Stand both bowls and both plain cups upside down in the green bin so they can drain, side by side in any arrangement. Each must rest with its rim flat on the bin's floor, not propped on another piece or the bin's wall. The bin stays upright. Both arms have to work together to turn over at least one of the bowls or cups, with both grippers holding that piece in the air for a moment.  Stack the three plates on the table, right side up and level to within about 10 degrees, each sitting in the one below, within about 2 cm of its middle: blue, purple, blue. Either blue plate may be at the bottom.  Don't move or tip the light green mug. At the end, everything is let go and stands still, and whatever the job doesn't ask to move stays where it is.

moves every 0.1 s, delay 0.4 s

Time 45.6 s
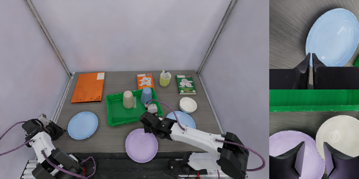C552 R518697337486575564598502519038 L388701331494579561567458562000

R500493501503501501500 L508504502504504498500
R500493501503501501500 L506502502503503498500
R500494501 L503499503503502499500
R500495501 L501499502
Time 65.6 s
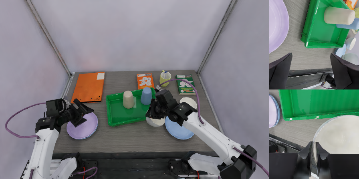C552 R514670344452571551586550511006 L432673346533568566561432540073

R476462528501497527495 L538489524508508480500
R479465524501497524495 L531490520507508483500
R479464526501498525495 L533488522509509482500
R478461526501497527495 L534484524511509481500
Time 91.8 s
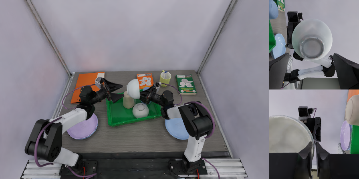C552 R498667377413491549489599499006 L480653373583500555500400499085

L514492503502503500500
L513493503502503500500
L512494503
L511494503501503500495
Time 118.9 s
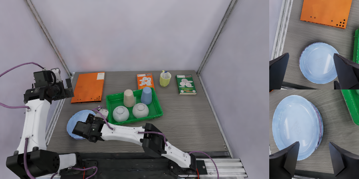C552 R434690335479565573588545486064 L397654366482570569597501524086

R534490511
R521501514501502503500
R517509512
R514505511
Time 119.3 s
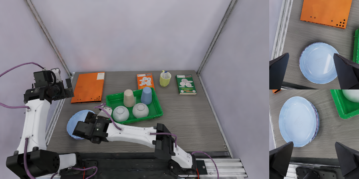C552 R445677330480565573589543486085 L397654366482570569597501524086

R509495509501499504500
R507490507501499505500
R506491506501499505500
R507496505501499503500
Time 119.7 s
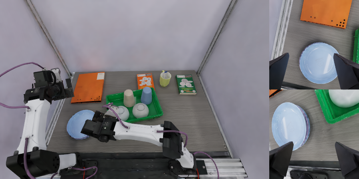C552 R452680333483566573589542483085 L397654366482570569597501524086

R507499506
R507499506
R508498506
R507495505
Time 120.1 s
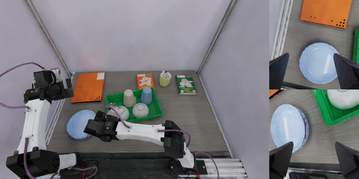C552 R453681334482565574589543484085 L397654366482570569597501524086

R506491504500499503500
R505488504500499503500
R506489504500499503500
R507489504
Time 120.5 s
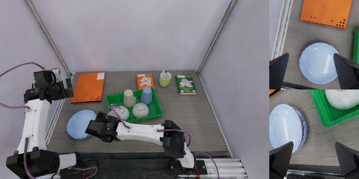C552 R454684334482565574589543484085 L397654366482570569597501524086

R506490503
R502493500
R499500498
R499506497
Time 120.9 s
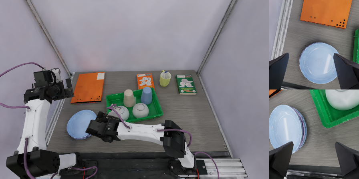C552 R454684335482564574589544484085 L397654366482570569597501524086

R499508497
R499506498
R499505499
R499504499
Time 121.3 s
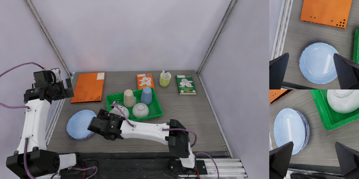C552 R455680336479563575587547485085 L397654366482570569597501524086

R500504500
R500504500
R500504500
R500504499
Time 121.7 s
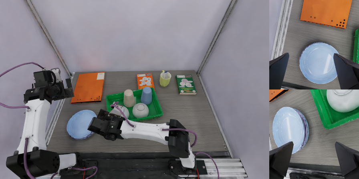C552 R455681336479564574587546485085 L397654366482570569597501524086

R500504499
R500504500
R500504501
R500503500
R500502500
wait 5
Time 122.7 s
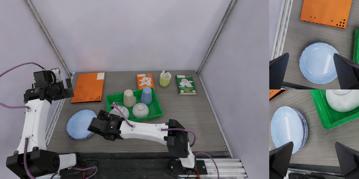C552 R455682336480564574588545485085 L397654366482570569597501524086

done
